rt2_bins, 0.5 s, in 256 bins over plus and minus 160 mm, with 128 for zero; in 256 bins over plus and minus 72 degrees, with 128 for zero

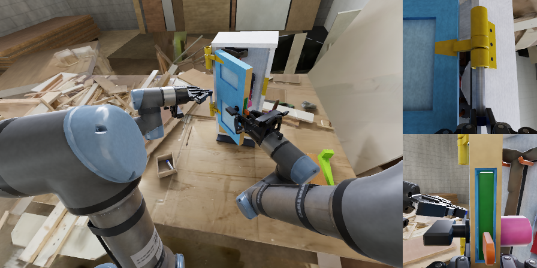R 578 -9 301, 80 60 0, 60 -80 1, 25. L 694 124 307, 57 -77 -29, 80 60 -1, 14. Camera 73 6 734, 65 19 -74, 17 -98 -10

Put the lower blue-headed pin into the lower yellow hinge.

0 128 128 128 128 128 128 255 128 128 117 128 128 128 254
